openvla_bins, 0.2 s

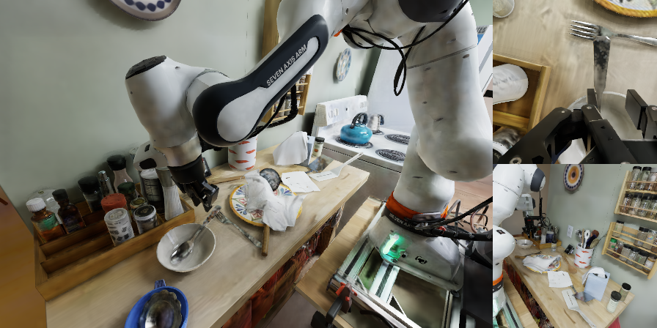R -117 106 524, 11 75 65, 84 28 -46, 35. Camera 473, 4 -88 -46

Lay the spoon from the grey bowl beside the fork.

130 138 137 128 125 126 102
